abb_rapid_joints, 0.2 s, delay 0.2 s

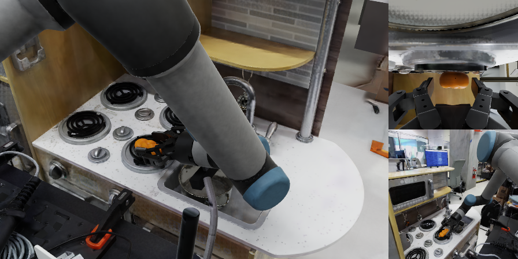R joints -211 -27 88 -96 -36 -330, 609 26 41, 1 94 -34, -100 1 0, 58. Camera 21 -460 701, 66 40 -63, 52 -85 0
MoveAbsJ [-210.9,-27.2,87.9,-96.3,-35.7,-330.1], vmax, fine, tool0;
g_MoveTo 58.1;

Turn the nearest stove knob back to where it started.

MoveAbsJ [-210.7,-33.7,96.6,-111.2,-36.2,-313.1], vmax, fine, tool0;
g_MoveTo 57.6;
